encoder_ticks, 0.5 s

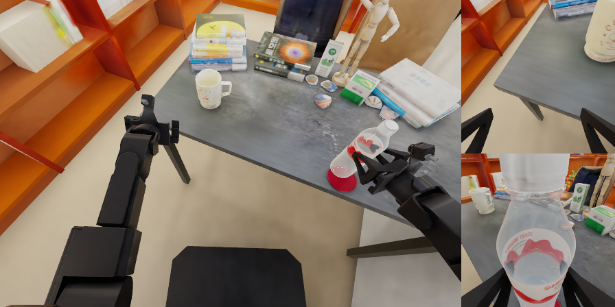R joints 20 38 2 -104 -34 11 4, 473 -296 147, 90 35 -24, 36 -93 -1, 52. L joints 6 -8 0 86 1 -1 -35, 606 264 73, 84 6 -54, -1 -99 -13, 99. Torso joints 40. Base. Camera 215 27 584, 49 1 -87, 3 -100 0
2275,2479,2072,866,1664,2173,2093,52,2111,1953,2045,3028,2058,2038,1655,99,40,0,0,2048

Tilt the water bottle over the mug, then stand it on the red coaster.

2287,2474,2075,893,1684,2181,2067,12,2111,1953,2045,3028,2058,2038,1655,99,40,0,0,2048
